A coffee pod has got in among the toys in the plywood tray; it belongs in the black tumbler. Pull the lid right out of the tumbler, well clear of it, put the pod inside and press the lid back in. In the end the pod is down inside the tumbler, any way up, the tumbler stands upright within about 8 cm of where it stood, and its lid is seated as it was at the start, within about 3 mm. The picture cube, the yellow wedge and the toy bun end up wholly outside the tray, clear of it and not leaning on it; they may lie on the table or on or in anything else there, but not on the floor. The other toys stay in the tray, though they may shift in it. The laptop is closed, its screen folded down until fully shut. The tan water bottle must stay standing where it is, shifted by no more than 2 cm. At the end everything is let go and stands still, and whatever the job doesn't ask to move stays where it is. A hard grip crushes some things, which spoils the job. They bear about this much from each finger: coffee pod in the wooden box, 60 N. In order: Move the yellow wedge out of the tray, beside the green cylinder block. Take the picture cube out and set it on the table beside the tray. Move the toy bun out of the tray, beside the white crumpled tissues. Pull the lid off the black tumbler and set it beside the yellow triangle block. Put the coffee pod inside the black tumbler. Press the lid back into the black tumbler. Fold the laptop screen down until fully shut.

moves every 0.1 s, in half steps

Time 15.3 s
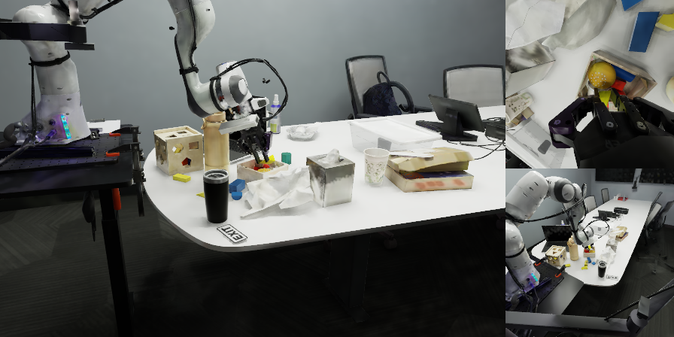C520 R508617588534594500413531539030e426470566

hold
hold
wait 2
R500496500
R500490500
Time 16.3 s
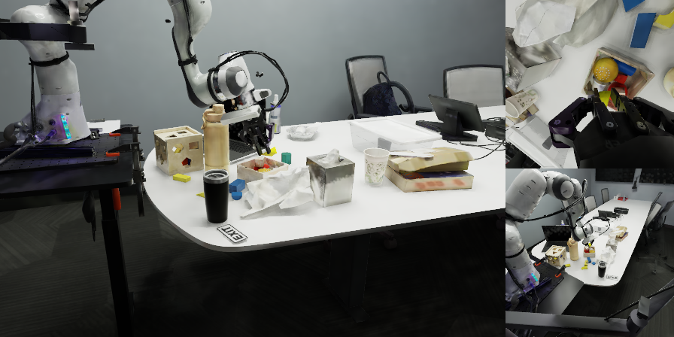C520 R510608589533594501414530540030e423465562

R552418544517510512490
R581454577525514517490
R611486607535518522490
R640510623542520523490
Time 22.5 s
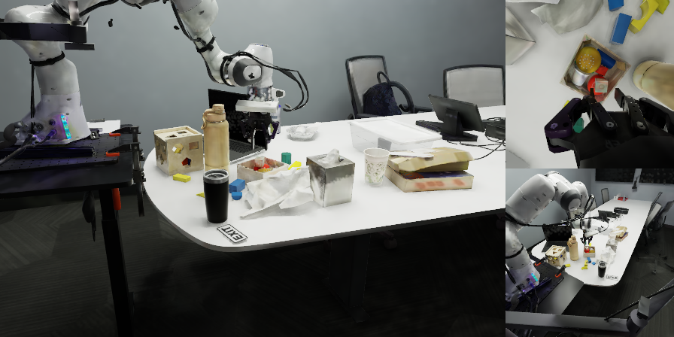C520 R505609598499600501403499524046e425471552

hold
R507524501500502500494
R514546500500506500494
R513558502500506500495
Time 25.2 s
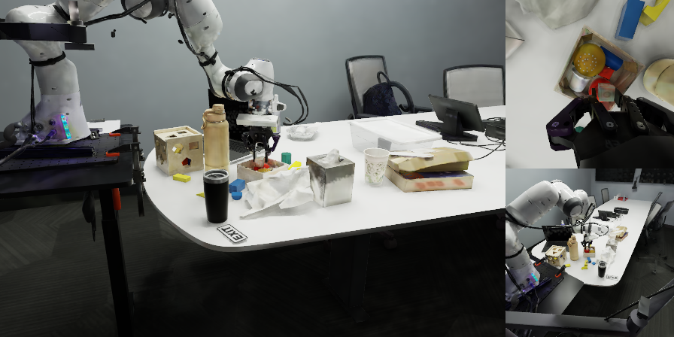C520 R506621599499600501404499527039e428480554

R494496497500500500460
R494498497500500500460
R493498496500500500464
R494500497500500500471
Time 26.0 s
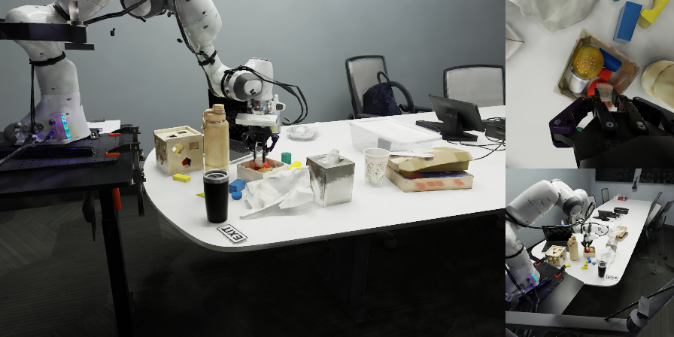C520 R505620598499600501404499527029e428478553

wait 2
R490494498
R480490497
R480456497
R487424498
R504404516501506499490
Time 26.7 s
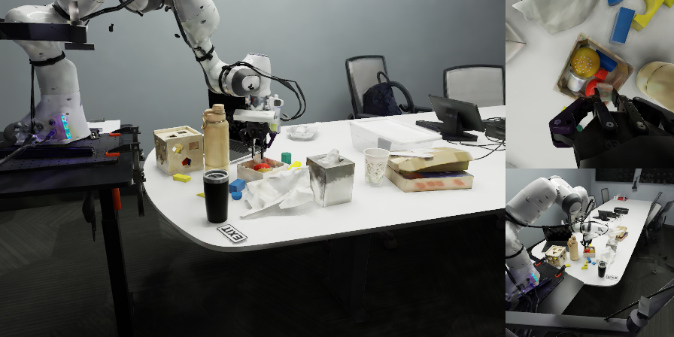C520 R504615598500600501404500527029e426475553

R514396531500514500490
R536426574500532503490
R558458614500546506490
R575504634500554506490
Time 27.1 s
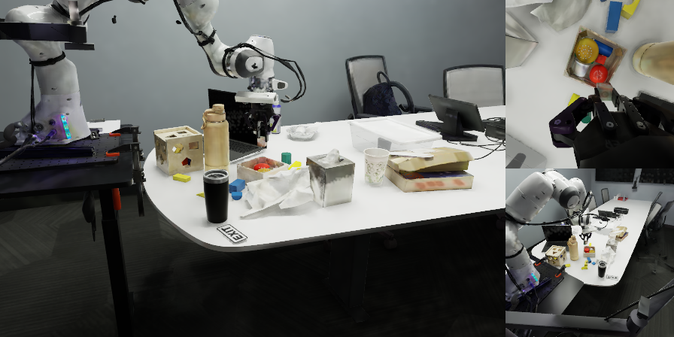C520 R509602607501600500409501541029e425470557

R588540641501556504490
R574594604501540504490
R557638564501526504490
R541656527503514506490
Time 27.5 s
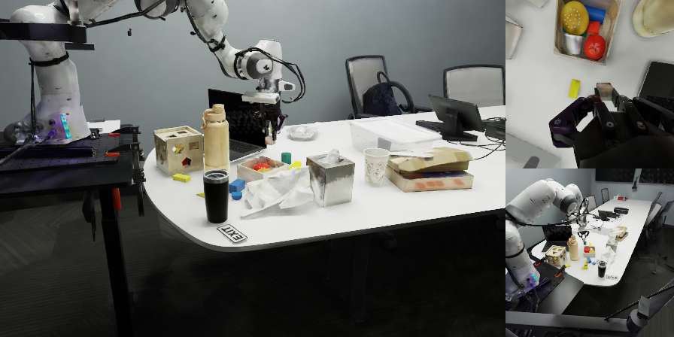C520 R516610623501600499417502556029e430481570

R532654507504510504490
R527624502504506501490
R523596503
R516568504
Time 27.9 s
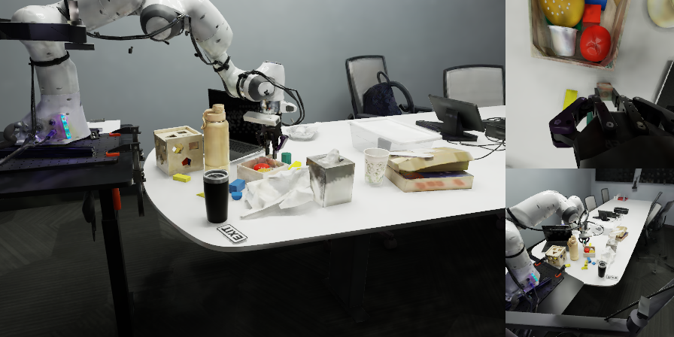C520 R516626622499600500419499559029e433494572

R511550506
R511534506
R513526504
R514522503
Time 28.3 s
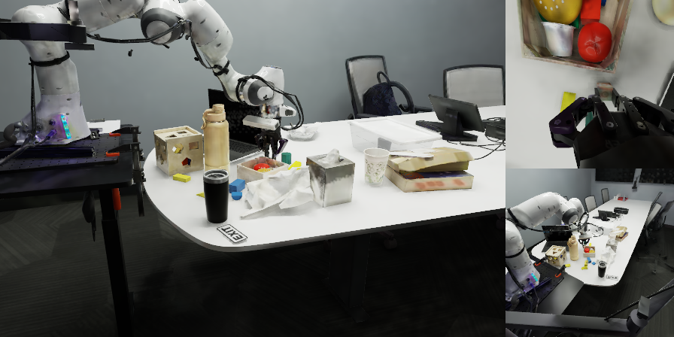C520 R516629622499600501419499559029e433497572

R514520503
R514520503499498499516
R513518504500498500516
R510516504500498500516
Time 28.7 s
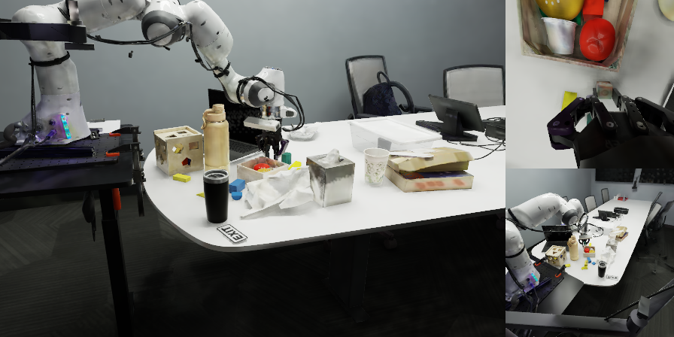C520 R517631623500600500419500559040e433498573

R506510503500500500509
R503504500
hold
R499496499
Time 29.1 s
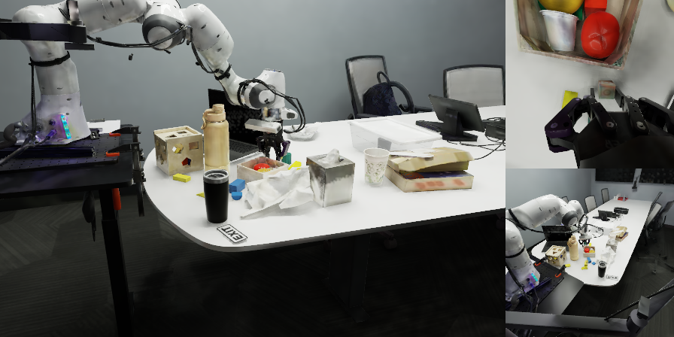C520 R518632623501600500419500559045e433500574

R496494499
R493496499
R493496499
R493496499
R493496499
R493496499
R493496499
R493496499
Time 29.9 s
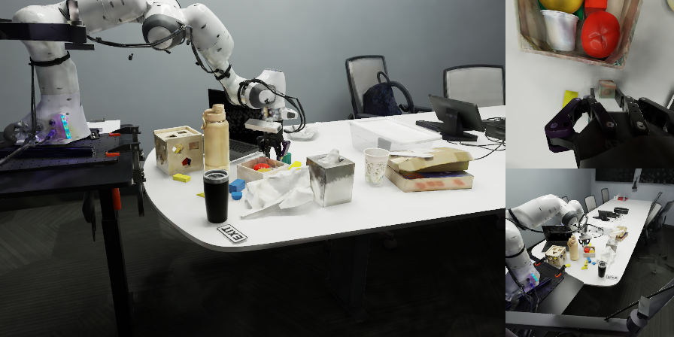C520 R518632623500600501419500559045e433500574

R494456497
R494414497499504501500
R490380476497516503521
R484358455494528503521
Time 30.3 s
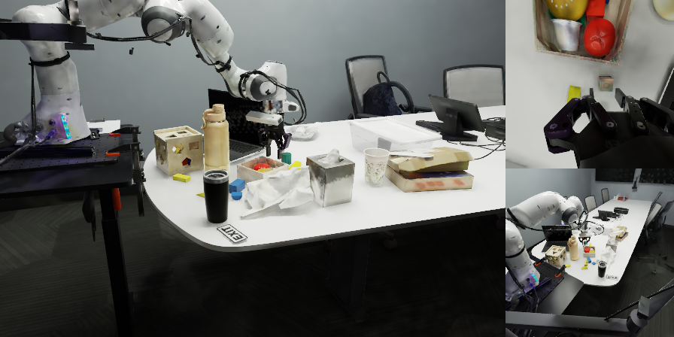C520 R520623622500600500421500562053e432494573

R471388416487554504518
R460424391483574505509
R452464368479588507500
R451488355477594505500
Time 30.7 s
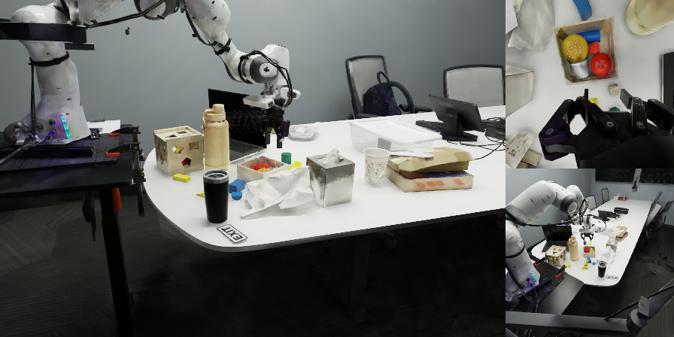C520 R517611606496600492447504585066e430480569

R455498362479590504500
R460498374480586503500
R469508408483572503500
R477520436487560501500
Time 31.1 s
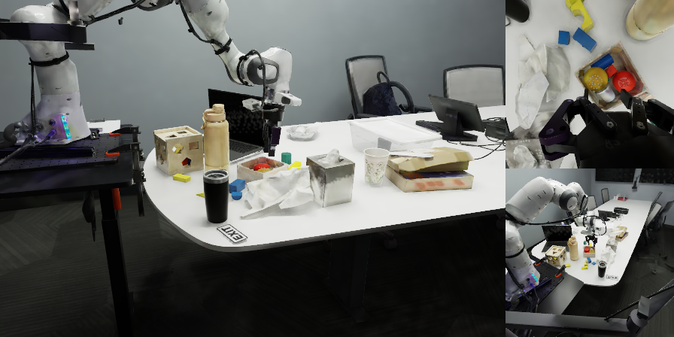C520 R512612587489598486485512598066e429477566

R483526472490542501500
R490532493492530500500
R496526504494518500500
R501522510496510499500
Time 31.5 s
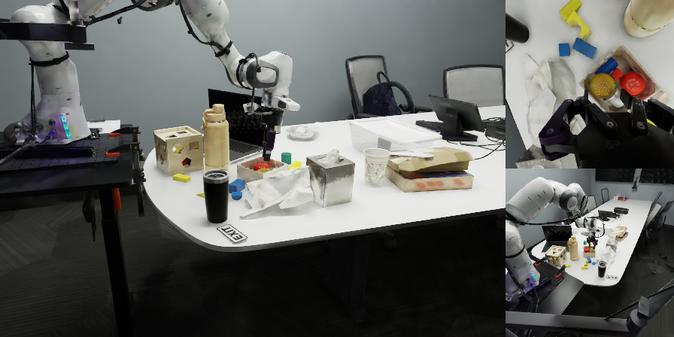C520 R510614584486598484498516599066e429477566

R506514509499506499500
R507512507
R508510506
R508510506
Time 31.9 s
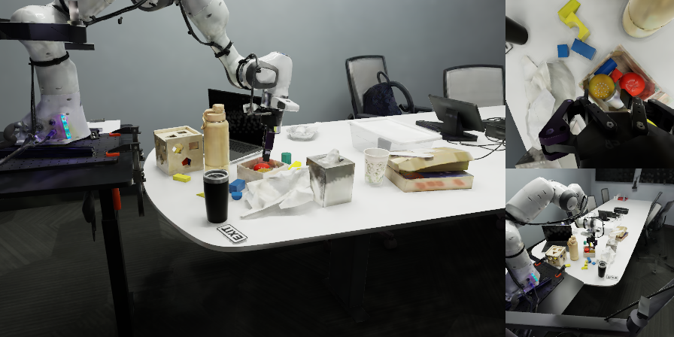C520 R509615584486598484500516599066e429478566

R508510506
R510510504
R508508503
R506504500
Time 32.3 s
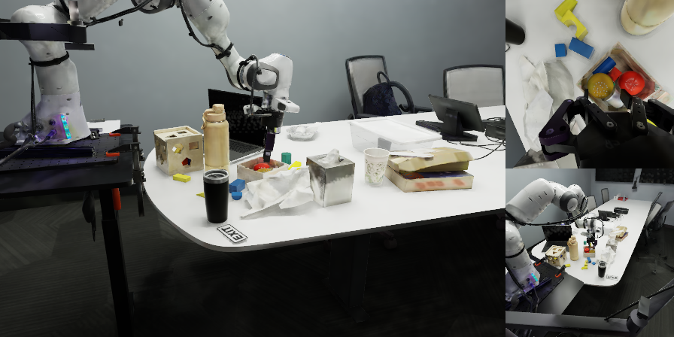C520 R510616585486598484501516599066e429479566

hold
hold
hold
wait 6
R496508496499500499500
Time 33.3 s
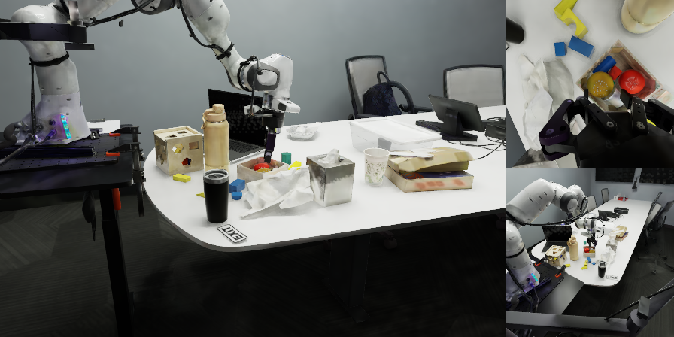C520 R511616585486598484501516599066e430480566

R493518496499502499500
R492528494
R490536496500504497500
R492540497
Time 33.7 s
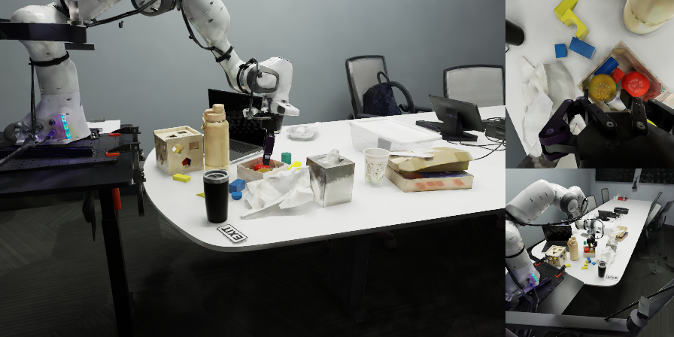C520 R509619583486598483502517598066e430481566

R494542497501504496500
R493540499501504496500
R493536499501504496500
R493530501501502496500
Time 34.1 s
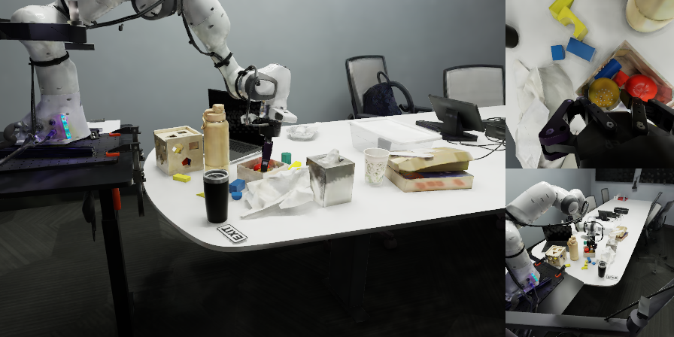C520 R508624583485598483504517598066e431483566

R493524501
R494518503
R497512503
R497508503
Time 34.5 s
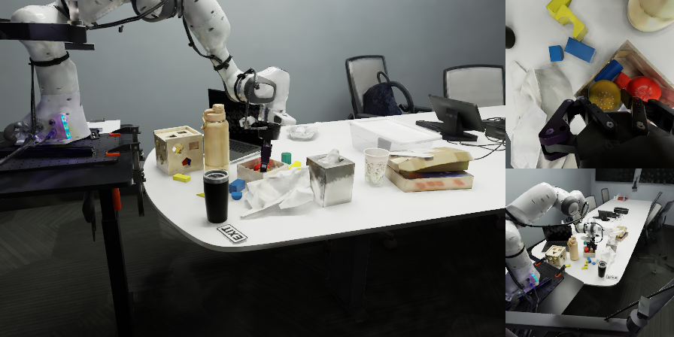C520 R507626582485598483504517598066e431484566

R499504504
R499504504
R499504504
R497504503
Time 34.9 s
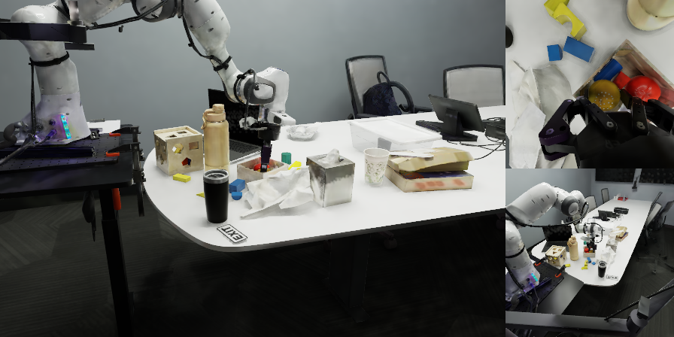C520 R507627583486598484504517599066e431485566

hold
hold
R499496499
R500494497
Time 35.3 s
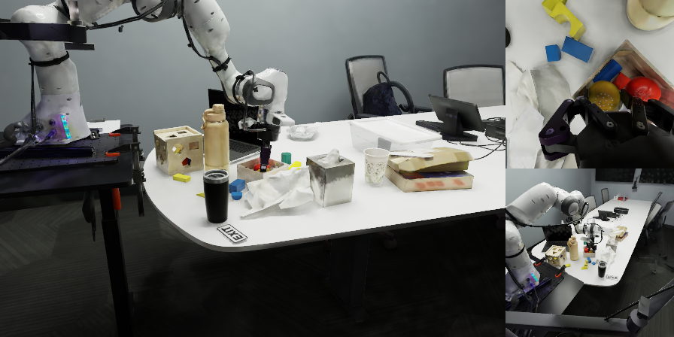C520 R507627583487598484504516599066e431484566

R500494497
R499494499
R499494499
R499496499
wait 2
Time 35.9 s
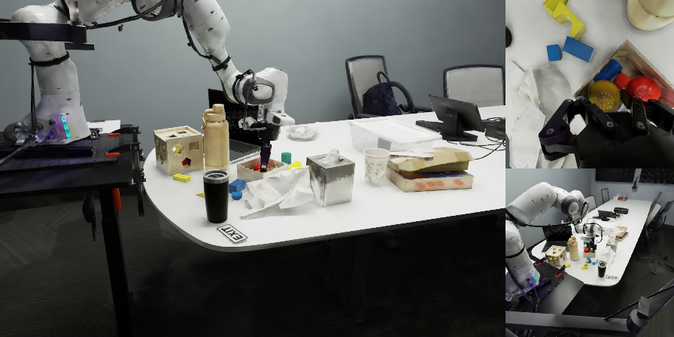C520 R507627583487598484504517599066e431484566

hold
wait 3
R500500500500500500460
R500500500500500500460
R500500500500500500460
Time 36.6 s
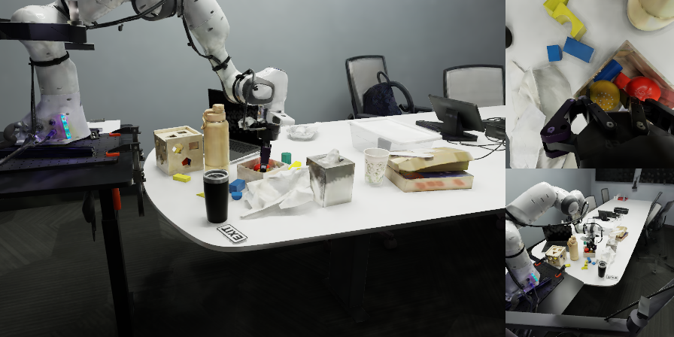C520 R507627583487598484504517599060e431484566

R500502500500500500460
R500502500500500500460
R500502500500500500460
R492496500
R483492500
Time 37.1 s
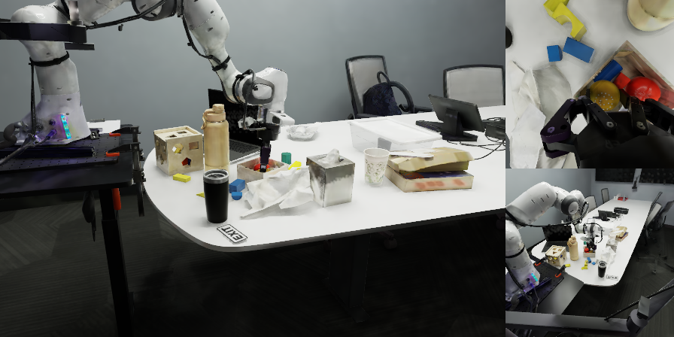C520 R506627583487598484504517599060e431483566

R484458498
R490424498
R496392499
R494374500
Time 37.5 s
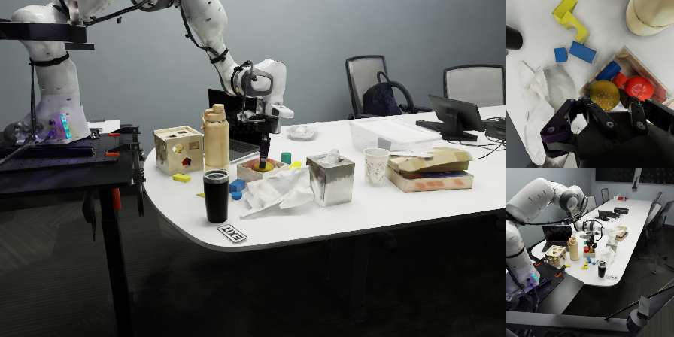C520 R507618582489598483504518598060e429477566

R489378483501510501490
R485388467503520503490
R487426418504546501490
R487460375504568501490
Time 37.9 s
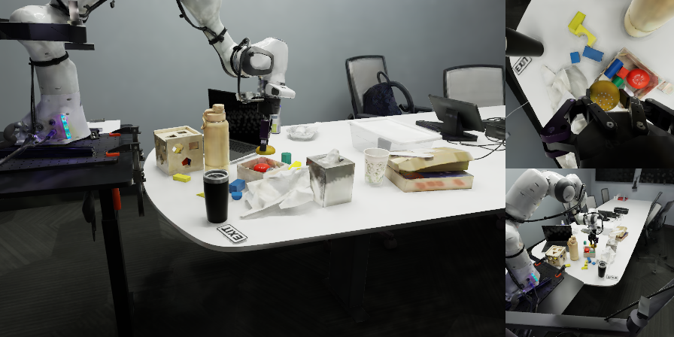C520 R507603574488598483517519597060e424466562

R492486343503584500490
R496500330503592500490
R502504333504594499490
R513500339504594496490
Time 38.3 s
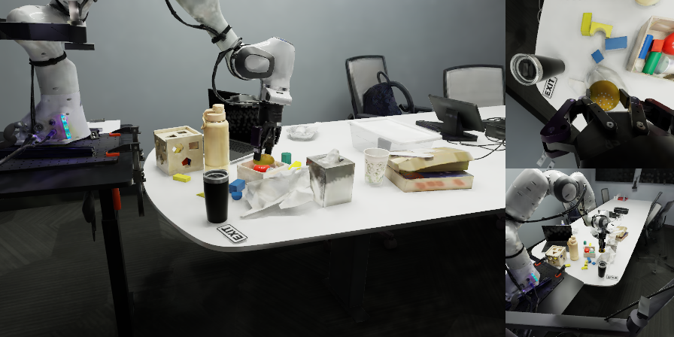C520 R505602546484598489558519579060e422465552

R520500343504594496490
R526502343503594497490
R529510346503596497490
R534518346504596496490
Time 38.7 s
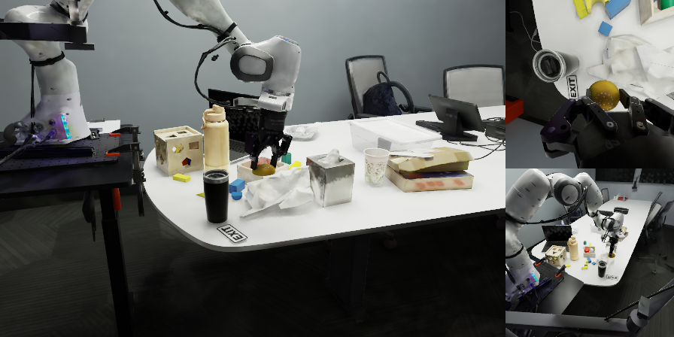C520 R506600519483598495589517542060e421468543

R535550376506578497490
R535580404506562497490
R535620449507538499490
R533648485507520499490
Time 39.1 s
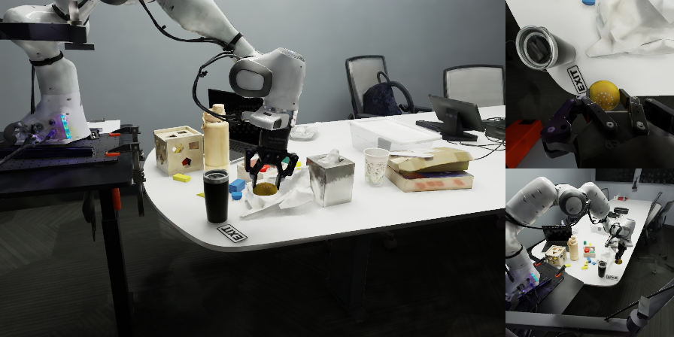C520 R507608503483599500598516514060e422479537

R532650505507510499490
R535642507506506497490
R532614507504504496490
R528590506504504496490
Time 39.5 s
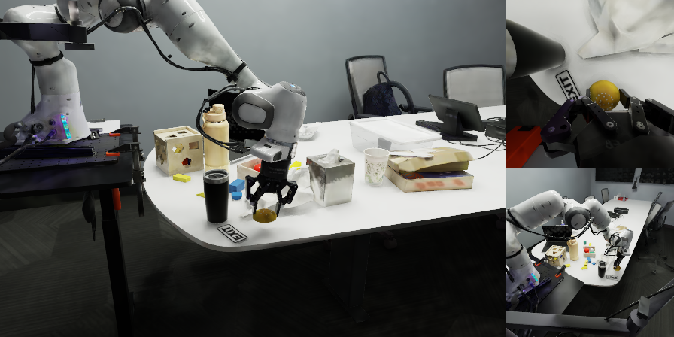C520 R507627503482598501598518512060e426494536

R523562506504502496490
R515546507503502494490
R517530506503502494490
R516520504
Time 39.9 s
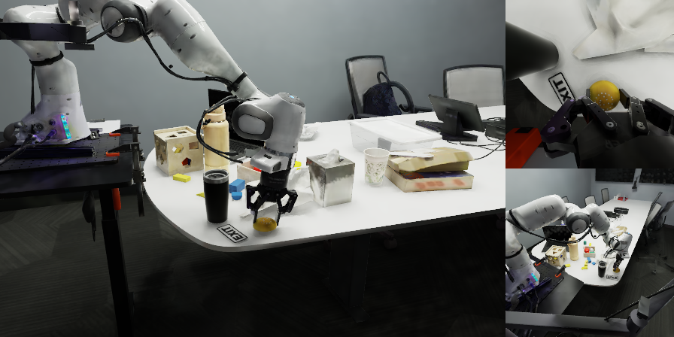C520 R507632504483599501598517512060e426498535

R514514506
R514514506
R513514504503502497516
R513514504503502497516
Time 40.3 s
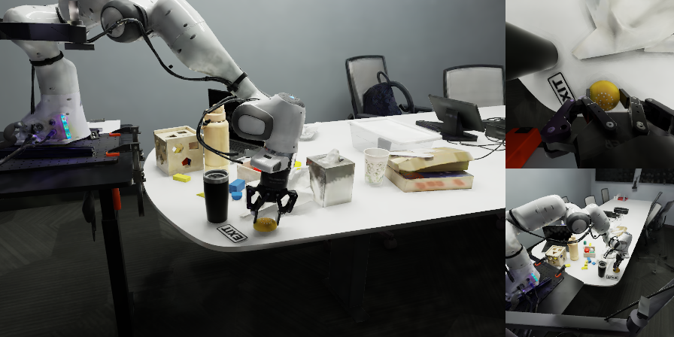C520 R507632504483599501598517512060e426499535

R513512504503502497516
R511510503503502497510
R508508503
R504504501
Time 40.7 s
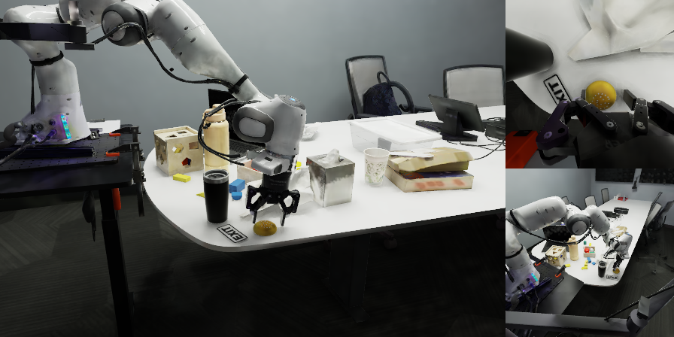C520 R509634504484599503598515511076e426501536

hold
hold
hold
hold
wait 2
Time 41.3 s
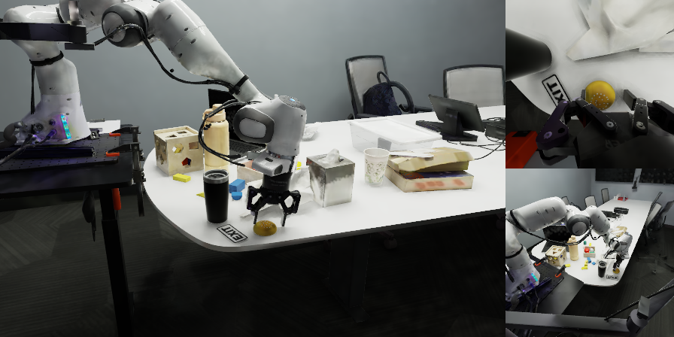C520 R509634504485599503598515511076e426501536

R497462500
R497424500
R496374501
R487336504500502503500
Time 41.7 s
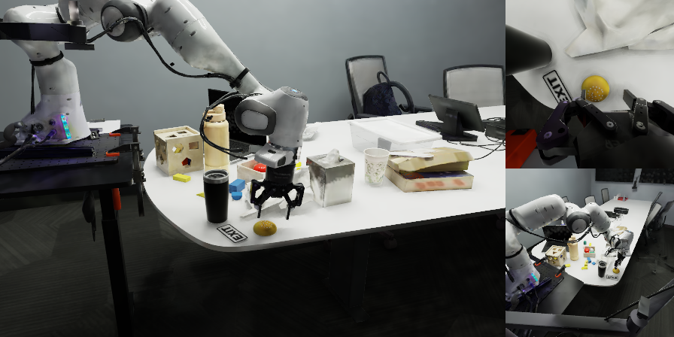C520 R512626503487599502599513511076e426496536

R466316514503504506500
R447310521503504506500
R408328537503518503512
R372350549500532500512
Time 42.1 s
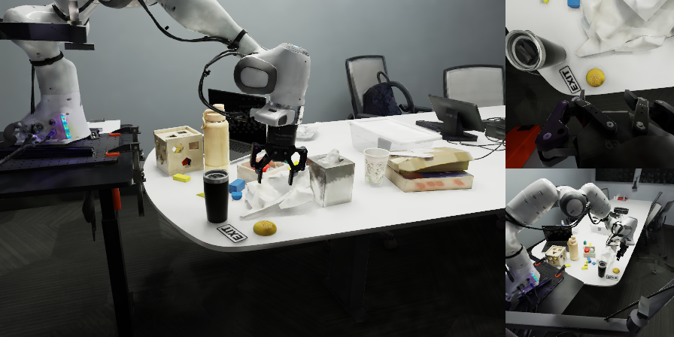C520 R511601503489599502599511507083e421476537

R335392563497548494509
R310426571494556489500
R301454574493556490500
R291476578496552493500
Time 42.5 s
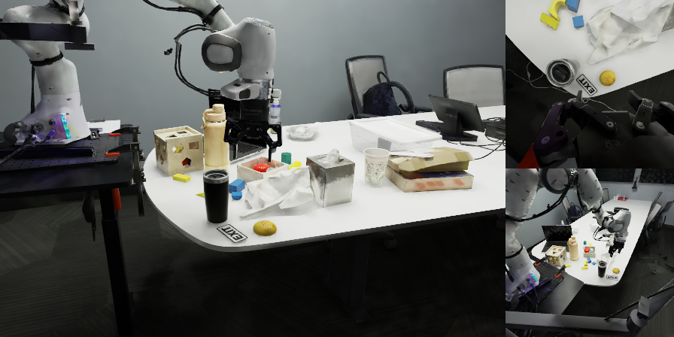C520 R495590509496600501598504483088e410453541

R314490573496544496500
R348486562496538493500
R398486544496530493500
R435490533497524494500
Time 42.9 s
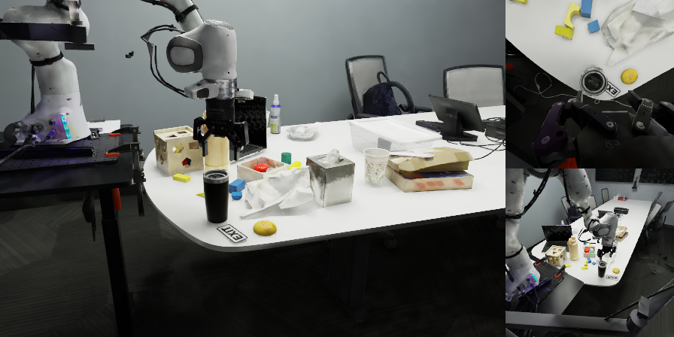C520 R477590515499600500594501466088e401443545

R460492522497516497500
R474492517499510499500
R481492515499506499500
R483490514
